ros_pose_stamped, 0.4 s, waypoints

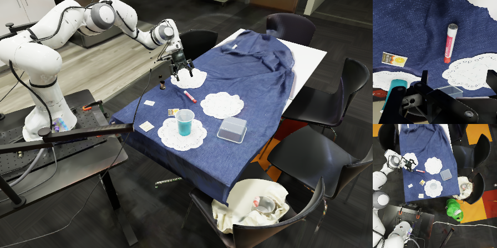R 716 63 108, -3 -61 -79, 100 -3 -1, 88. Camera 24 -1012 939, 40 61 -68, 84 -54 0
pose: {position: {x: 0.7160, y: 0.0627, z: 0.1085}, orientation: {x: 0.680, y: 0.659, z: -0.234, w: 0.221}}
gripper: {position: 0.0884}

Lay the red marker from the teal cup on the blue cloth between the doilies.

pose: {position: {x: 0.7169, y: 0.0608, z: 0.1063}, orientation: {x: 0.674, y: 0.664, z: -0.234, w: 0.222}}
